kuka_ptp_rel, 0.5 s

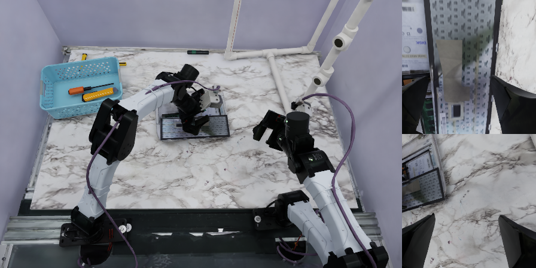R joints 7 37 32 -29 5 28, 242 -267 157, 82 2 -57, -21 -92 -34, 88. L joints -38 130 107 -47 29 44, 359 -41 51, -6 -56 -83, -99 -4 10, 88. Camera -190 24 964, 48 -8 -87, -9 -100 4

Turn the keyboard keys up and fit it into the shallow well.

L: PTP_REL {A1 -0.12, A2 -0.11, A3 -0.72, A4 0.67, A5 -0.04, A6 -0.13}
L: GRIP(87.8)
